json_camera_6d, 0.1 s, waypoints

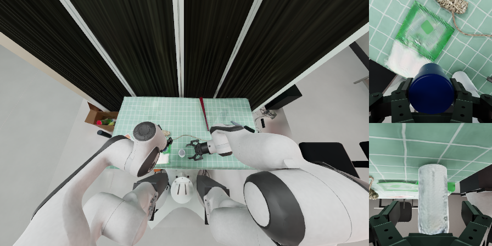R 28 208 766, -89 30 35, 17 92 -35, 75. L -126 148 633, -1 38 93, 86 -47 20, 44. Camera 860, 1 -35 -94
{"right": {"position": [0.028, 0.208, 0.766], "rotation": [0.425, 0.248, 0.870, 0.174, 0.921, -0.348], "gripper": 0.075}, "left": {"position": [-0.126, 0.148, 0.633], "rotation": [-0.506, -0.800, 0.323, 0.863, -0.466, 0.197], "gripper": 0.044}}

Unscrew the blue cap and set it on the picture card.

{"right": {"position": [0.082, 0.186, 0.755], "rotation": [0.490, 0.268, 0.829, 0.130, 0.918, -0.374], "gripper": 0.075}, "left": {"position": [-0.188, 0.145, 0.662], "rotation": [-0.495, -0.815, 0.300, 0.869, -0.458, 0.191], "gripper": 0.004}}
